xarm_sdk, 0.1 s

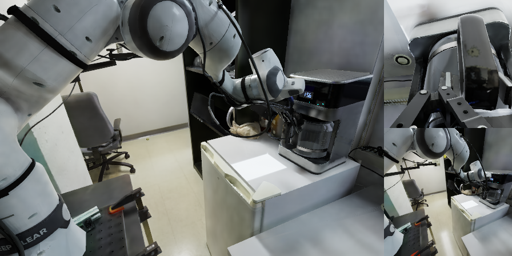R 847 108 163, 49 -10 -86, 21 98 0, 55. Camera 216 -391 510, 32 85 -41, 92 -39 -8
arm.set_servo_cartesian([846.7, 107.9, 163.2, 180.0, 30.1, 167.9])
arm.set_gripper_position(534)

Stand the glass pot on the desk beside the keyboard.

arm.set_servo_cartesian([846.9, 106.8, 163.5, 179.9, 30.1, 167.8])
arm.set_gripper_position(495)
